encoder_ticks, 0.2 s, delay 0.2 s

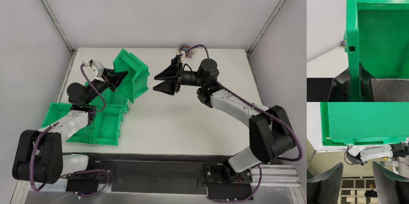R joints 27 92 56 40 -60 101, 274 14 313, 6 100 6, -11 6 -99, 56. L joints -6 75 30 66 42 -15, 350 150 278, 64 -73 24, -76 -65 1, 7. Camera -115 16 851, 49 2 -87, 2 -100 -1
2355,3090,2690,2505,1366,3197,56,1977,2898,2391,2797,2525,1874,7

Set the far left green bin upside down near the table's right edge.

2408,3142,2776,2475,1431,3185,56,1979,2895,2390,2792,2528,1875,0
